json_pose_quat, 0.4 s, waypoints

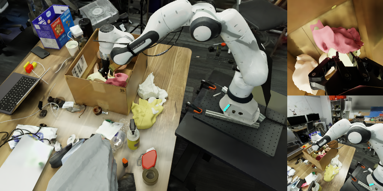R 683 289 177, 10 3 -99, 11 99 4, 39. Camera -11 924 1141, 35 -51 -78, -82 -57 0
{"arm": {"position": [0.683, 0.289, 0.177], "rotation": [0.050, 0.056, 0.997, 0.019], "gripper": 0.039}}

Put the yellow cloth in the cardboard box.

{"arm": {"position": [0.645, 0.279, 0.311], "rotation": [0.049, 0.050, 0.997, 0.020], "gripper": 0.038}}
